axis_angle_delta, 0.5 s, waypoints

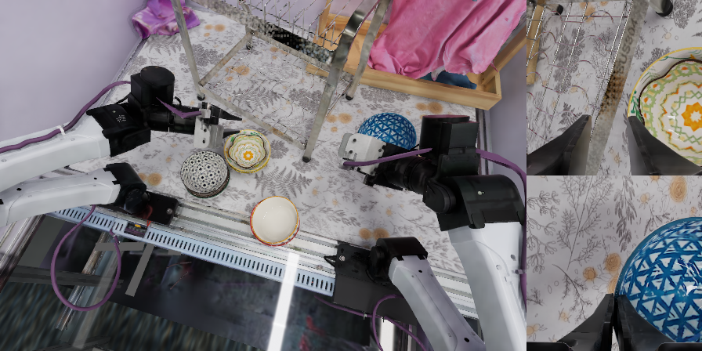R 184 -220 178, 49 49 -72, 85 -7 53, 4. L 204 93 164, 32 -89 -34, -78 -4 -63, 25. Camera -135 -64 705, 39 11 -91, 26 -96 0

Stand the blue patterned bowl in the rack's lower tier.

right position: -5.9 3.0 -2.5; rotation: -0.34 0.14 0.93 27.3; gripper: 0.0
left position: -5.6 -4.6 0.8; rotation: 0.53 -0.18 -0.83 26.0; gripper: 2.5
